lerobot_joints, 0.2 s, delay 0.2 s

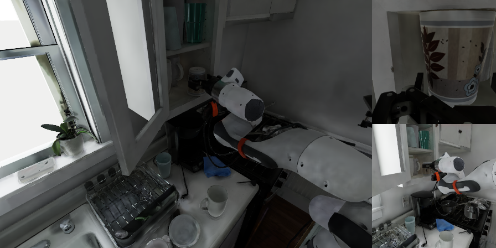R joints -70 -41 66 -121 6 190 31, 672 119 591, 98 -21 -4, 21 98 0, 87. Camera 100 621 855, 66 -50 -56, -60 -80 0
{"j1.pos": -70.1, "j2.pos": -41.3, "j3.pos": 65.9, "j4.pos": -120.8, "j5.pos": 5.9, "j6.pos": 189.6, "j7.pos": 31.5, "grip.pos": 100}

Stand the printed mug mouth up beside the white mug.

{"j1.pos": -80.3, "j2.pos": -53.7, "j3.pos": 72.5, "j4.pos": -124.9, "j5.pos": 13.7, "j6.pos": 203.3, "j7.pos": 37.9, "grip.pos": 100}
